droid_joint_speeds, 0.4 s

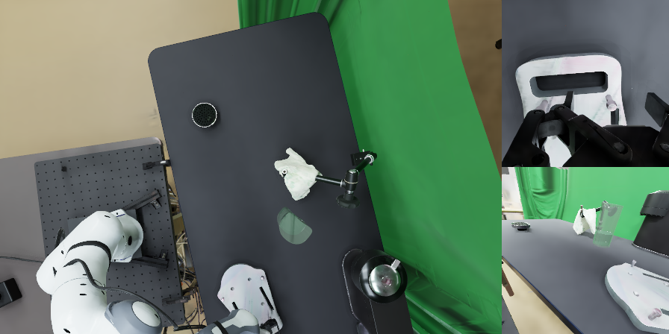R joints -53 32 6 -122 -6 153 -147, 389 -408 33, 0 1 -100, -97 -24 -1, 84. Camera 474 112 1379, 1 4 -100, 99 -16 0

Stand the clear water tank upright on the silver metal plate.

[0.00, -0.01, 0.00, 0.00, 0.00, -0.01, 0.00, 0.00]
